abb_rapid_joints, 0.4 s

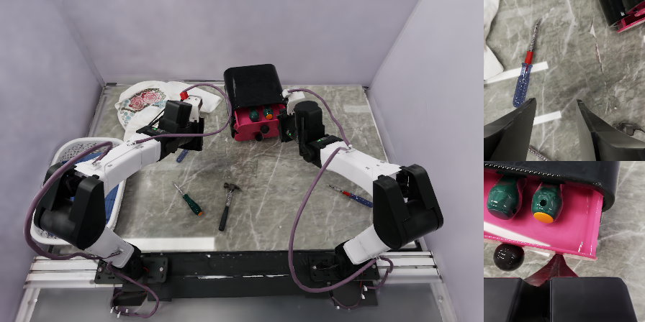R joints 21 91 54 8 2 0, 419 -139 155, 83 31 -46, 35 -94 0, 0. L joints -25 92 62 -15 -5 -10, 382 142 129, 67 -21 -71, -24 -97 7, 46. Camera -123 9 860, 50 -2 -86, -2 -100 2
T_ROB_R: MoveAbsJ [21.5,90.7,54.2,8.3,1.6,0.2], vmax, fine, tool0;
T_ROB_R: g_MoveTo 0.0;
T_ROB_L: MoveAbsJ [-24.5,92.0,62.1,-15.4,-5.0,-10.0], vmax, fine, tool0;
T_ROB_L: g_MoveTo 46.1;

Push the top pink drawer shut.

T_ROB_R: MoveAbsJ [20.1,101.2,66.4,8.9,-0.5,-1.2], vmax, fine, tool0;
T_ROB_L: MoveAbsJ [-14.0,95.5,53.9,-0.3,9.2,7.6], vmax, fine, tool0;
T_ROB_L: g_MoveTo 46.2;
